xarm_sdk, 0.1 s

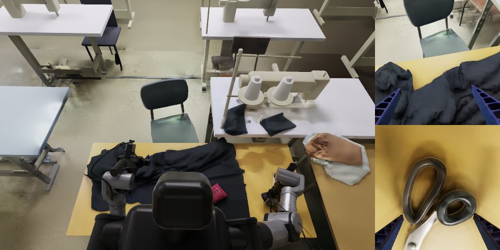R 271 -545 15, -16 -5 -99, -19 98 -2, 102. L 436 233 244, 79 -9 -61, -12 -99 0, 103. Camera -83 -34 1297, 56 0 -83, 1 -100 1
right.set_servo_cartesian([270.6, -544.6, 14.8, -178.9, -9.6, -169.3])
right.set_gripper_position(842)
left.set_servo_cartesian([435.5, 233.1, 243.6, -179.9, -52.4, -7.0])
left.set_gripper_position(850)

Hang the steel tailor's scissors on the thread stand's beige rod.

right.set_servo_cartesian([263.6, -545.4, 15.7, -179.4, -11.5, -164.4])
right.set_gripper_position(849)
